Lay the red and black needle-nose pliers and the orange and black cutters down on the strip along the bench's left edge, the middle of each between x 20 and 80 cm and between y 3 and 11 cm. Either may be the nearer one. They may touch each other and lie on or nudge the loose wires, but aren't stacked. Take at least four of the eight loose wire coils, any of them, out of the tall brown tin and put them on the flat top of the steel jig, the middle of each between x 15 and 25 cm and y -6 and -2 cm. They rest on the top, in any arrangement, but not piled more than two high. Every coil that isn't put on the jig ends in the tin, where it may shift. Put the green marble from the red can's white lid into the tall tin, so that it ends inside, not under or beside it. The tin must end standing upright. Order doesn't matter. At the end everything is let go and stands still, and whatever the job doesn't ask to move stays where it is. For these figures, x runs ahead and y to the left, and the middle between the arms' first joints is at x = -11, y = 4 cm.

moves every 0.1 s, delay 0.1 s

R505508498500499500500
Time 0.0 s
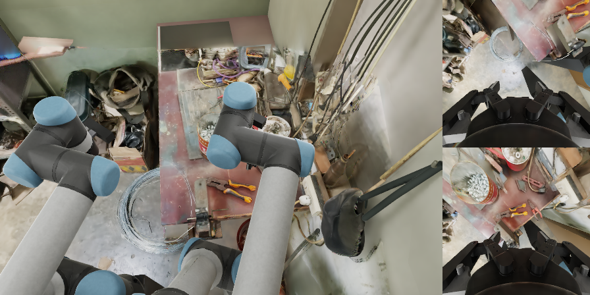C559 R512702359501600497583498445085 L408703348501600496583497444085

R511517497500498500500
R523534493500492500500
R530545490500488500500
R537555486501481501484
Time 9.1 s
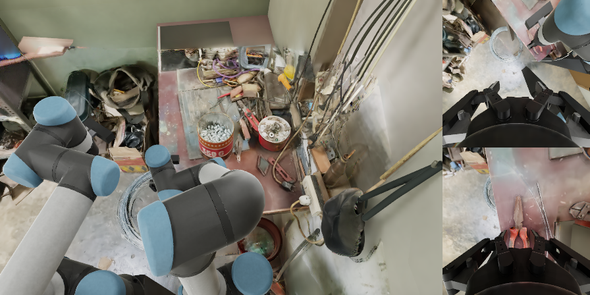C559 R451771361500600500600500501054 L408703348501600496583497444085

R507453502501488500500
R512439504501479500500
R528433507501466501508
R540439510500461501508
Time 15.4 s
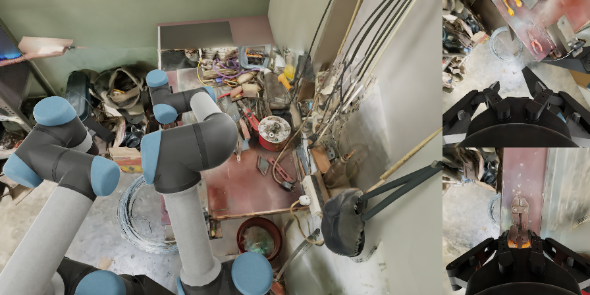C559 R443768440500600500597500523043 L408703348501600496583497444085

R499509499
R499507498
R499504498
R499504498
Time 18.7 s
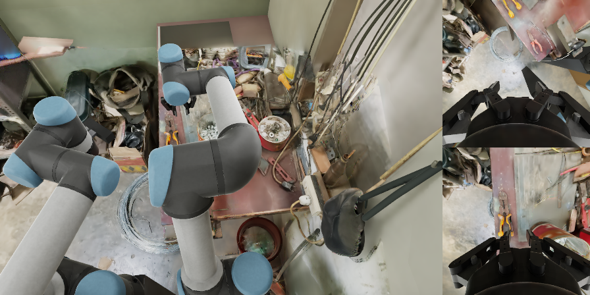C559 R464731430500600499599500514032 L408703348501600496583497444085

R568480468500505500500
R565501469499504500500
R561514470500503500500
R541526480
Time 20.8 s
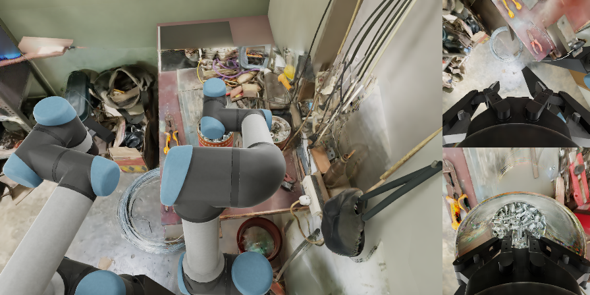C559 R495753414500600498600500507027 L408703348501600496583497444085

R501501500500501500473
R501501500500501500473
R501500500500500500474
R500500499499500500489
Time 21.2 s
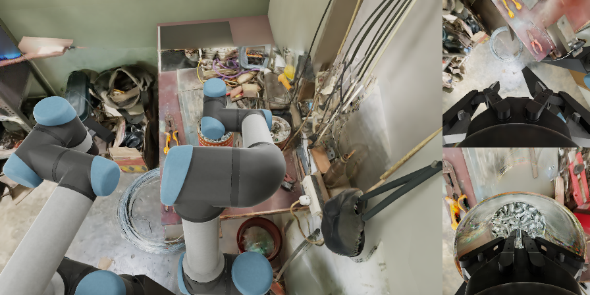C559 R496753414500600499600500506009 L408703348501600496583497444085

R500500499499500500491
R500500500500501500491
R500500500500500500491
hold
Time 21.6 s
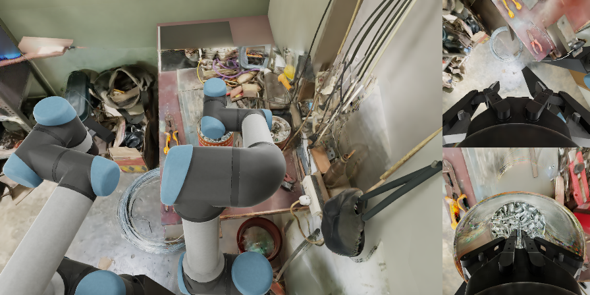C559 R496753414500600498600500506009 L408703348501600496583497444085

hold
hold
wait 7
R500489501
R500478501
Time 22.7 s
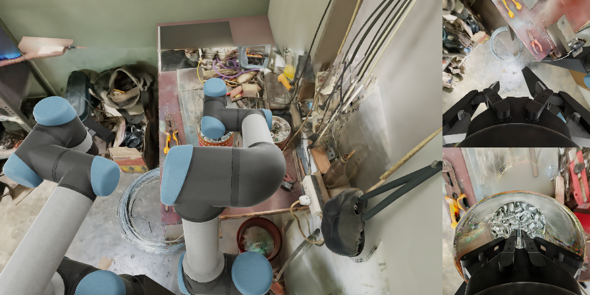C559 R496753414500600498600500506009 L408703348501600496583497444085

R499457497
R498443493
R494437475
R491442460
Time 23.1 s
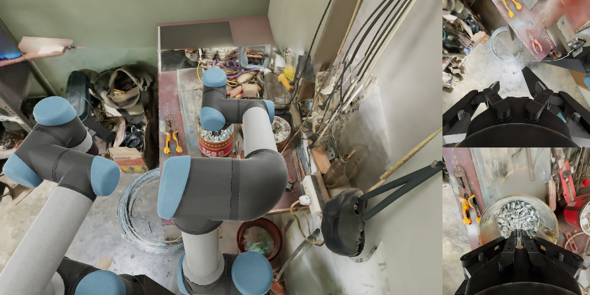C559 R495739412500600497600500506009 L408703348501600496583497444085

R487458441
R486469434
R485485427
R485492427
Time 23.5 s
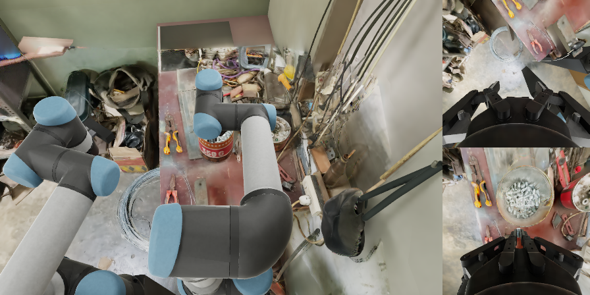C559 R491725392500600497600500506009 L408703348501600496583497444085

R485504427
R485510427
R485520429
R485526431
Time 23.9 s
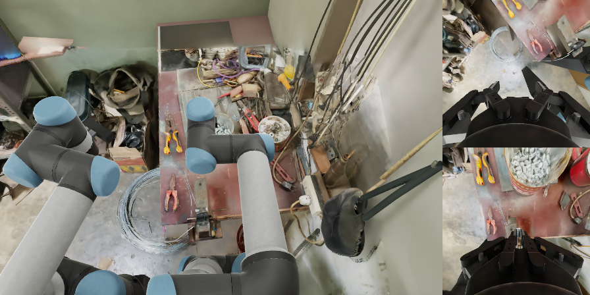C559 R487727366501600497600500506009 L408703348501600496583497444085

R488536443
R490542454
R494539475
R496531488
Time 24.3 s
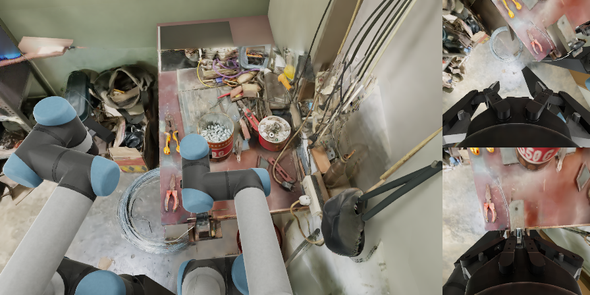C559 R483740346501600497600499506009 L408703348501600496583497444085

R499519498
R499513499
R499506499
R499503499
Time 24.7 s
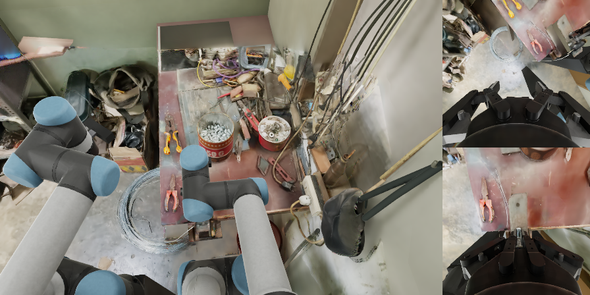C559 R483747344501600498600499506009 L408703348501600496583497444085

hold
hold
hold
R499500500501500501514
R500500500501500501512
